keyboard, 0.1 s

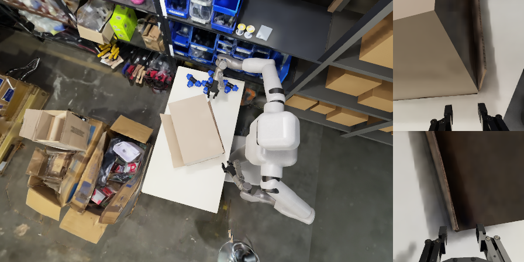R 120 1411 600, -25 67 -70, -93 -37 -3, 39. L 212 1415 94, -39 61 69, 92 23 32, 34. Camera 1588, 0 97 23, 100 0 0

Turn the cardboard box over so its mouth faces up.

R> a1 r1 i1 q1 x1 L> d3 f2 w4 k1 x1
